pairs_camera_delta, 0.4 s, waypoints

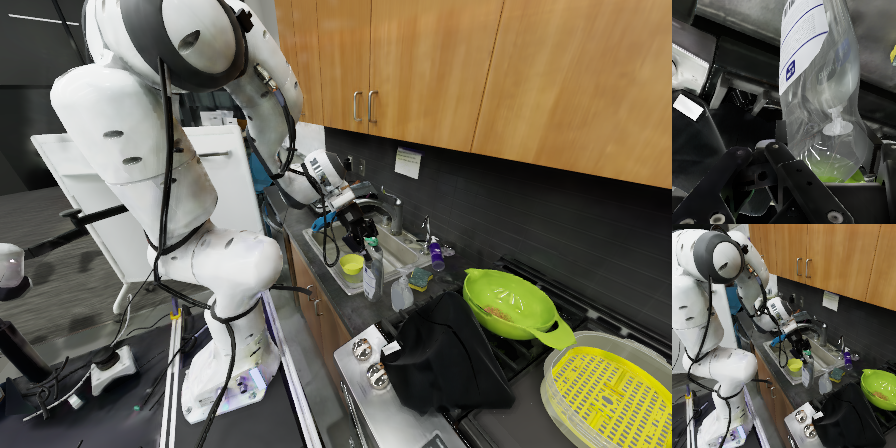R 113 90 709, 51 86 2, 62 -38 69, 53. Camera 760, -4 -88 -47

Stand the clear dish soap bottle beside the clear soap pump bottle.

position x=-3 y=+35 z=+0 rotation rx=+2.0 ry=+0.3 rz=+1.3 grip=-40
